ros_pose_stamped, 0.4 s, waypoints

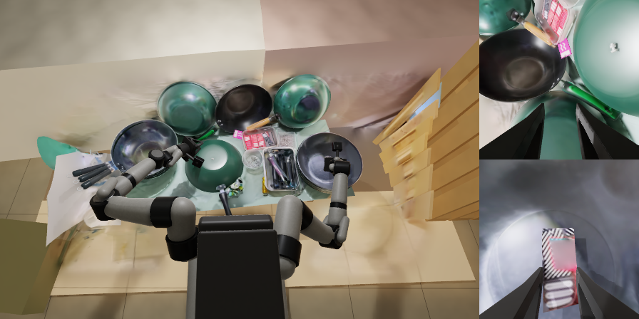R 435 -483 97, 52 -5 -85, -9 -100 0, 32. L 481 159 220, 55 -60 -58, -40 42 -81, 32. Camera -157 -1 1313, 46 -2 -89, -2 -100 1
right_pose: {position: {x: 0.4346, y: -0.4826, z: 0.0974}, orientation: {x: 0.962, y: -0.042, z: 0.271, w: 0.012}}
right_gripper: {position: 0.0324}
left_pose: {position: {x: 0.4810, y: 0.1591, z: 0.2200}, orientation: {x: -0.323, y: 0.828, z: -0.428, w: 0.163}}
left_gripper: {position: 0.0318}

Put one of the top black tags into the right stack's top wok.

right_pose: {position: {x: 0.4303, y: -0.4867, z: 0.0820}, orientation: {x: 0.963, y: -0.039, z: 0.265, w: 0.011}}
right_gripper: {position: 0.0268}
left_pose: {position: {x: 0.4808, y: 0.1590, z: 0.2201}, orientation: {x: -0.322, y: 0.828, z: -0.428, w: 0.163}}
